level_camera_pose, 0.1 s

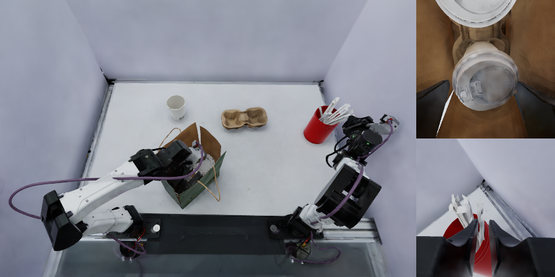R 560 755 543, 44 4 90, 77 49 -40, 16. L -105 823 321, 32 90 28, 66 0 -76, 91. Camera 965, 0 86 52, 100 1 0
R640689386544504590577549460016 L474706330532590528566500424091

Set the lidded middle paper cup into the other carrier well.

R640689386544504590577549460015 L473705330531590529566501425092
